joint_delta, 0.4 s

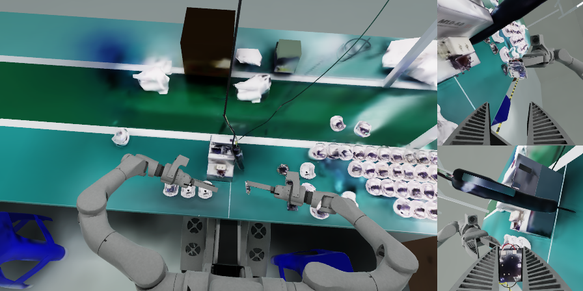R joints -37 -83 -81 -105 115 -30 38, 435 -86 143, 25 93 -27, 25 -33 -91, 35. L joints 5 65 112 -84 -93 36 -66, 403 88 143, -14 -94 -31, -43 -22 87, 61. Camera 35 57 1306, 45 2 -89, 7 -100 2

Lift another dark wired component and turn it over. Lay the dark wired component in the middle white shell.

R451547478524553548590490 L576531500445337461539501
